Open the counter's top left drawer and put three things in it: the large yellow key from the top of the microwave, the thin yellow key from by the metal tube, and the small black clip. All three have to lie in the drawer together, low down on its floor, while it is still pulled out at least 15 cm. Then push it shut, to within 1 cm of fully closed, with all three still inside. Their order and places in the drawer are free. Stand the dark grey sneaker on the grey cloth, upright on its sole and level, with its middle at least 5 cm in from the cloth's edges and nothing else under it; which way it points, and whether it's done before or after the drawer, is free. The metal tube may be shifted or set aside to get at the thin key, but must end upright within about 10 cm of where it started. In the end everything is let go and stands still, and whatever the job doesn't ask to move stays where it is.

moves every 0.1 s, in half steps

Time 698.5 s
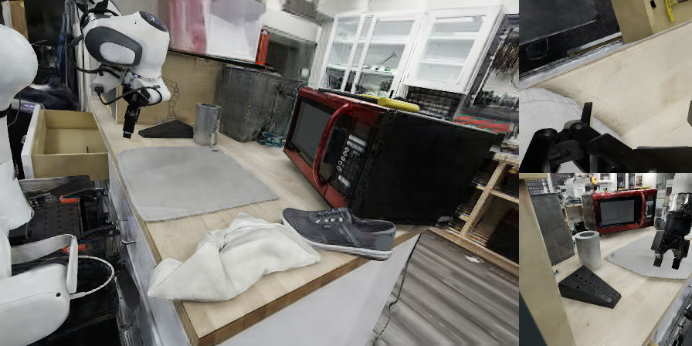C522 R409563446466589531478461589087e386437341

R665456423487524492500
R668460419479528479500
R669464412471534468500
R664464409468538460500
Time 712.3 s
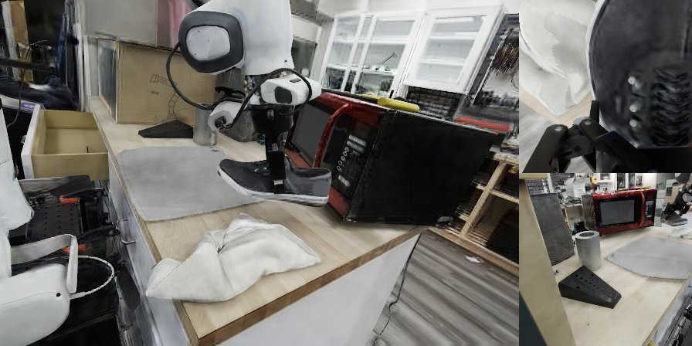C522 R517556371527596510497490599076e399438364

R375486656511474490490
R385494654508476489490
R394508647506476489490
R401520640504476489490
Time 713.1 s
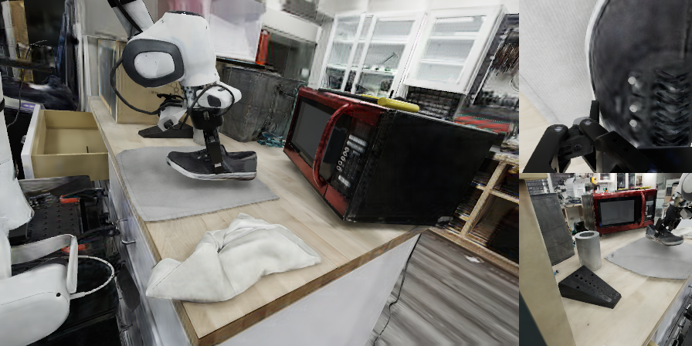C522 R483567407525595519471489595076e387435359

R500526540503498492490
R513524530503500492490
R525518521501500492490
R530512514501500492490
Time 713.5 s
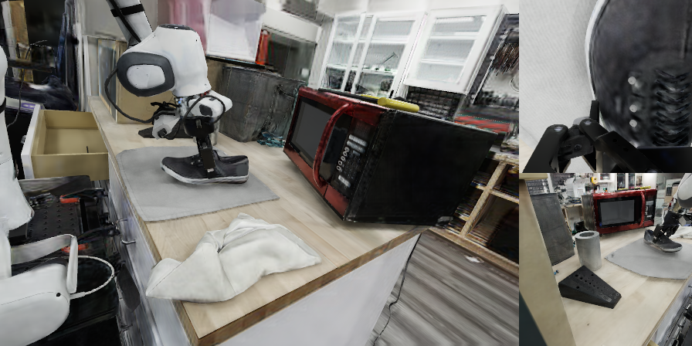C522 R479573411524595520469488594076e389435363

R536504511501502492490
R538498509501502492490
R540494508501502492490
R540490508501502492490
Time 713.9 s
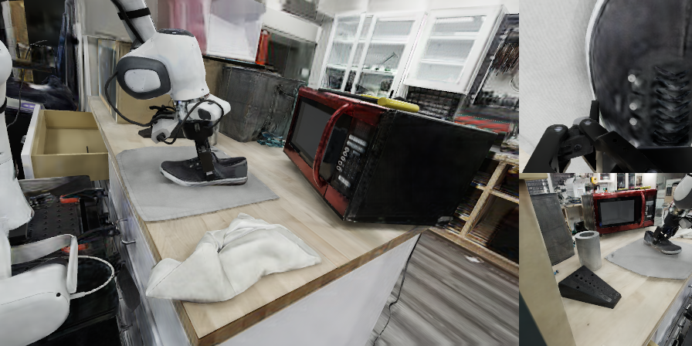C522 R478575411525595520469488594076e390436366

R540490508499502492490
R540490508499502492490
R540490508499504492490
R536492509499504492490
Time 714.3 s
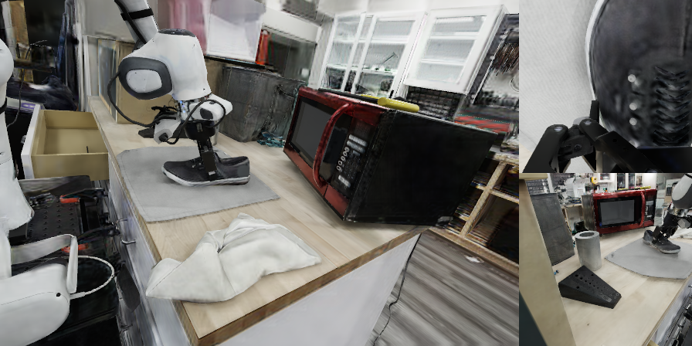C522 R481574412527594520469489594076e391436367

R525494508
R515494506
R507496503
R500496500
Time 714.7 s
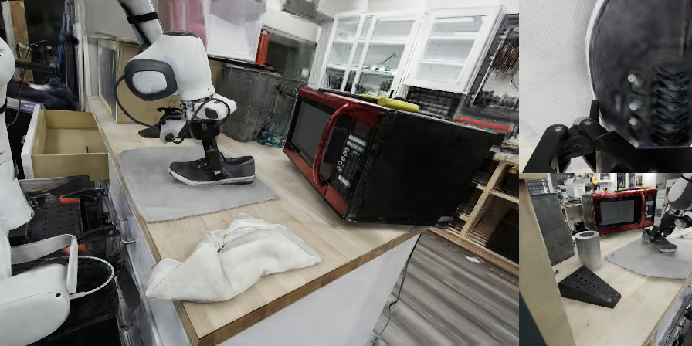C522 R484574412529594519470490595076e392436370

R496496499
R494496499
R494496501
R494496501
R494496501
R494496501
R494496501
R494498501
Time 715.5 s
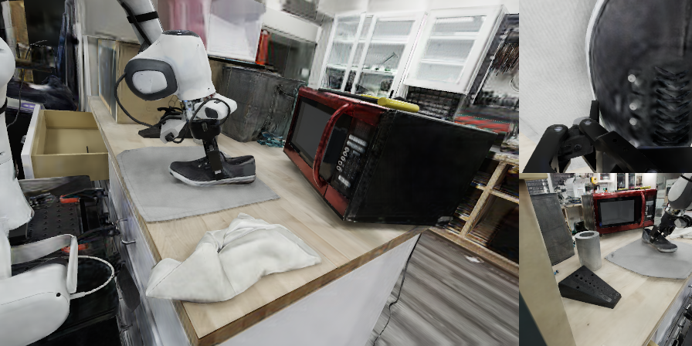C522 R484573412529594519470490595076e392436369

R494498499
R494500499
R496500499
hold
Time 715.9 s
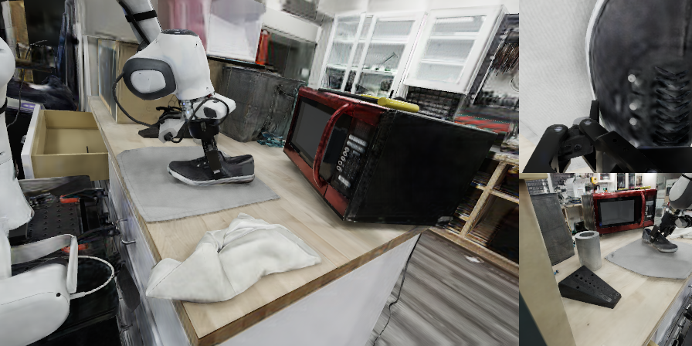C522 R483573413529594520470489595076e392436368

hold
hold
hold
hold
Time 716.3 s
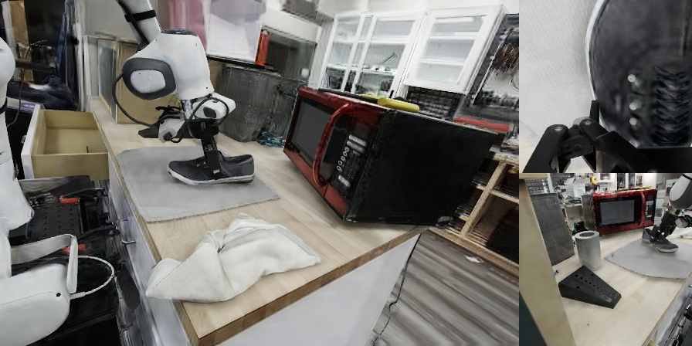C522 R483573413529594520470489595076e392436368

R502500498500500500514
R502500500500500500512
R500492498500498500512
R498484498498498500505
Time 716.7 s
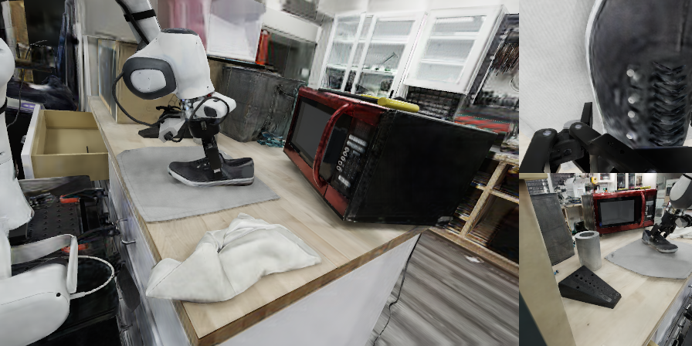C522 R484572412529594520469490595088e391436367

R497464496498496500500
R493448495498494502500
R502420498492486503500
R512398502488476502500
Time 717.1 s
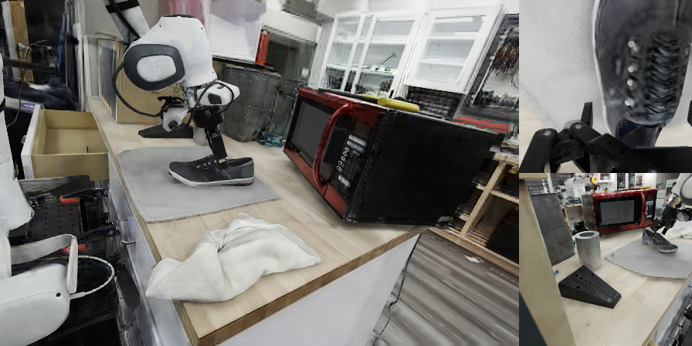C522 R486564412531593519464493593087e387435360

R548374507480460499500
R575360513471448498500
R601360515465434497500
R618366517459426496500
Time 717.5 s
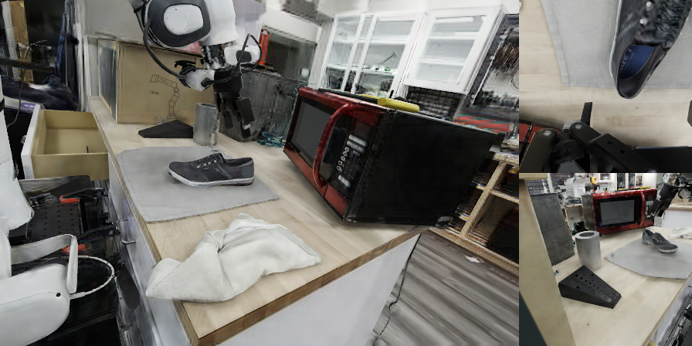C522 R494544413531594517445503584087e381435353

R625374514457424496460
R631382513457422496460
R634388506459422498460
R636390506460420500460
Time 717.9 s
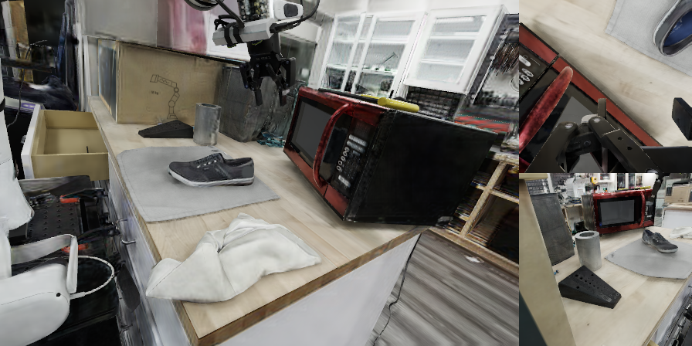C522 R514519410532594511417522551059e386435357

R635392500462418500468
R635394500463416497478
R631404499465412495488
R627416495465410495500
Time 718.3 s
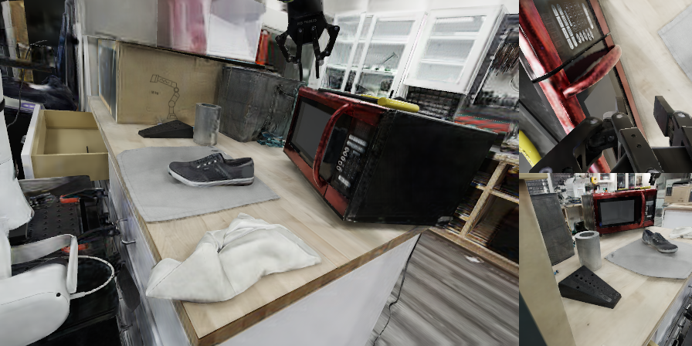C522 R530501404533594509407532516032e394436365

R627434497465408493500
R630448501465406493500
R630474515469416494500
R629496527473426496500
